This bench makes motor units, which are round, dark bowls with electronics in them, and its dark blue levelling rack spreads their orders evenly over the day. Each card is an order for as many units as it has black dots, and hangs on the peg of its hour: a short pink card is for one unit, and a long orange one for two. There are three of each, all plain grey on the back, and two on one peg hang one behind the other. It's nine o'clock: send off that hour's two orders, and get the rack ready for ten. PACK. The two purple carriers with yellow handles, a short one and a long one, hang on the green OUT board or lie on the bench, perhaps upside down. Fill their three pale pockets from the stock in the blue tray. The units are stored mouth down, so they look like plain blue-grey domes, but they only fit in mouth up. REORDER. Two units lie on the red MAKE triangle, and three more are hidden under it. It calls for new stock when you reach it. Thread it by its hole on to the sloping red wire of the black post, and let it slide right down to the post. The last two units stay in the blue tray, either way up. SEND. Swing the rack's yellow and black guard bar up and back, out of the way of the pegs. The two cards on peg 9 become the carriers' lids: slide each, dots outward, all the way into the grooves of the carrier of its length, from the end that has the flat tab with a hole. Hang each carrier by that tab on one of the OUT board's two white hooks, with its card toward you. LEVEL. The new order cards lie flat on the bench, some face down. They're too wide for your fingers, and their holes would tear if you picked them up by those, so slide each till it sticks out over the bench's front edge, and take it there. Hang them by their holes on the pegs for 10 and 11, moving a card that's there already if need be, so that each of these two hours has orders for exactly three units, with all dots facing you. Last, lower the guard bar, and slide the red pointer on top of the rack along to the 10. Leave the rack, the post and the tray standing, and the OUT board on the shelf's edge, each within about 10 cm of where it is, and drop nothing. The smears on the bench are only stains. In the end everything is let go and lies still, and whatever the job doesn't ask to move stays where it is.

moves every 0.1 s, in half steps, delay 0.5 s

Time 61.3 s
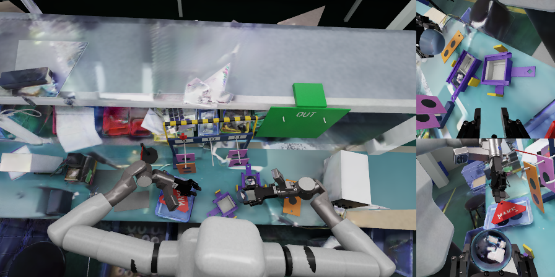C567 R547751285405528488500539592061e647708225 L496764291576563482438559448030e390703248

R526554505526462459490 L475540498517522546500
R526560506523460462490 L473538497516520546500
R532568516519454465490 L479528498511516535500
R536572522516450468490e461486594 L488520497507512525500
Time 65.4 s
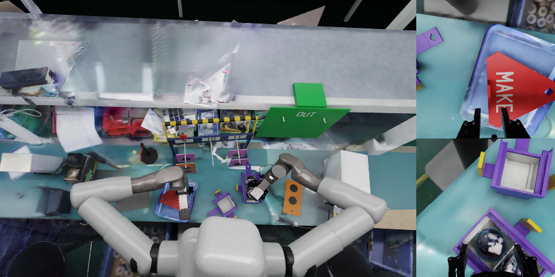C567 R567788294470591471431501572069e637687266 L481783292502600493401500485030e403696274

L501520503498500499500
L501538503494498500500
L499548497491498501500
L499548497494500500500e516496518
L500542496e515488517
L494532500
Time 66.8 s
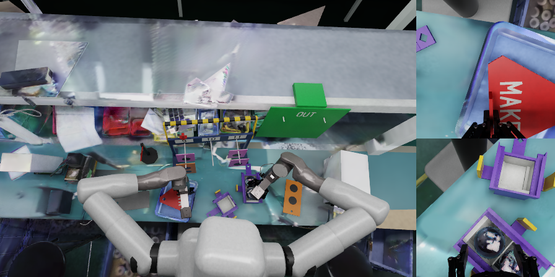C567 R566786295470591472431500572069e637686265 L481795293502599488401501484005e407697279

hold
L498476499
L496448498
L458434513506500507496
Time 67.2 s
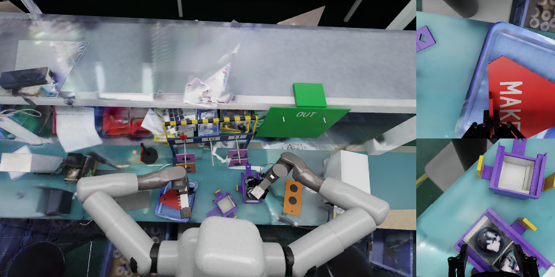C567 R566786295470591472431500572069e637686265 L481795292503599488401501484005e407695279

L419434522510498513496
L423428544507504520496e486444472
L443422558503512525496e520426509
L458412563510516532496
L467410547514514539496
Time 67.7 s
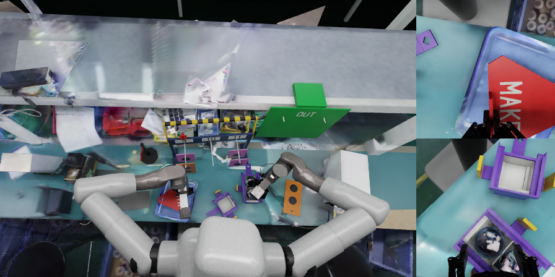C567 R566786295470591472431500572069e637686265 L479789292501599488401499484005e406692277

L468416534525520543496e596352508
L468426530533526544496e593370491
L473452534531538530496
L475470548527548518496
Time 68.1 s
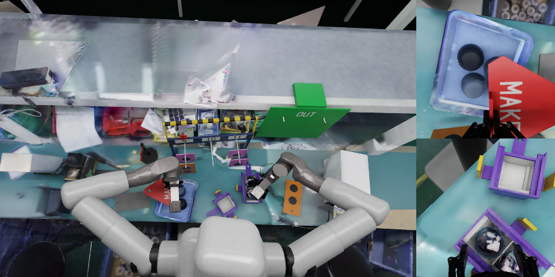C567 R566786295470591472431500572069e637686265 L465775299485598490402484489005e406680274

L483488536516536509496e502472475
L490494524509524504496e502476479
L491494516506512502496
L496498500
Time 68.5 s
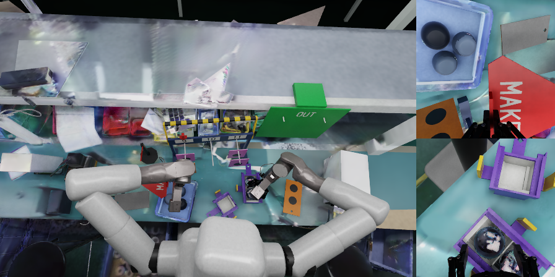C567 R566786295470591472431500572069e637686265 L459760306459590512409458500005e421657276

hold
hold
hold
hold
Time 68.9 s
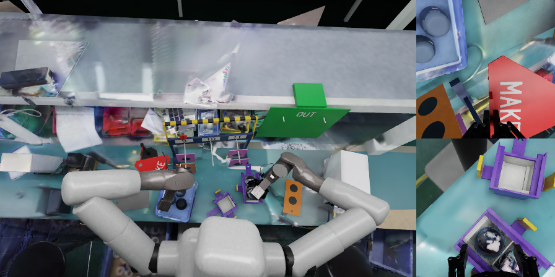C567 R566786295470591472431500572069e637686265 L457758313458585532414452516005e422651272

hold
hold
hold
L500506511
L500512522
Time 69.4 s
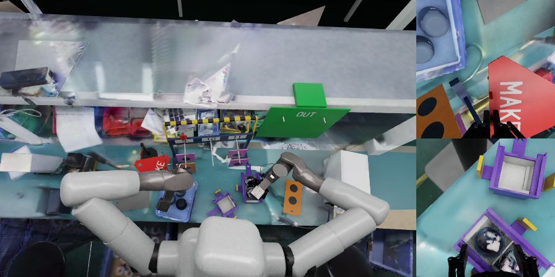C567 R566786295470591472431500572069e637686265 L456758313459585533414452516005e422651272

L497514523
L495514517
L496514516
L496514514
L496514516
L496516516
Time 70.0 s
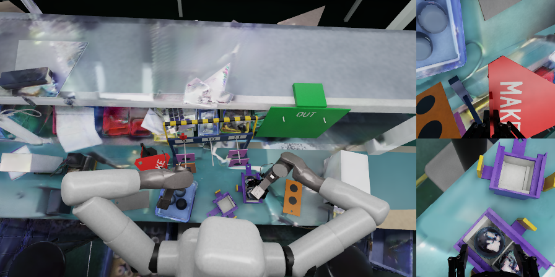C567 R566786295470591472431500572069e637686265 L456759316459585533414452516005e422652272

L492520510497510503496
L487524501495520507496
L482526497494522508496
L483526495494520510496e477534508
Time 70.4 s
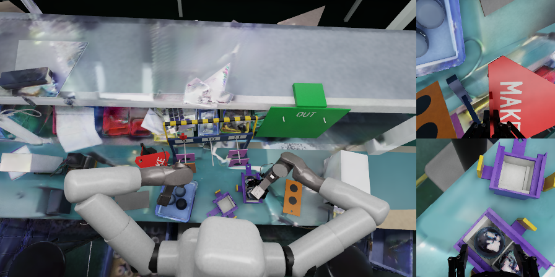C567 R566786295470591472431500572069e637686265 L455761319459585533414452516005e422654274

L482526497495520511496e472542510
L485530500496522509496
L482530501496522509496
L478530501497520512496
